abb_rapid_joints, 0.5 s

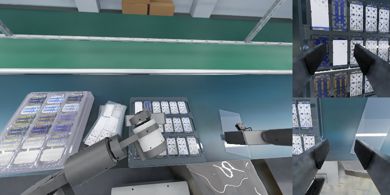R joints 143 -68 39 109 47 -113 -119, 397 -332 115, 25 -1 -97, -1 -100 0, 48. L joints -132 -110 153 -65 -14 83 -66, 511 31 69, 36 -16 -92, -3 -99 16, 54. Camera 284 90 620, 55 -9 -83, -6 -100 7
T_ROB_R: MoveAbsJ [143.3,-68.0,39.1,108.5,46.5,-113.2,-119.0], vmax, fine, tool0;
T_ROB_R: g_MoveTo 48.3;
T_ROB_L: MoveAbsJ [-131.6,-110.0,153.3,-64.6,-13.7,82.9,-66.2], vmax, fine, tool0;
T_ROB_L: g_MoveTo 54.4;

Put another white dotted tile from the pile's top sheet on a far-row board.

T_ROB_R: g_MoveTo 48.6;
T_ROB_L: MoveAbsJ [-129.4,-101.0,154.5,-71.2,-11.4,76.2,-63.6], vmax, fine, tool0;
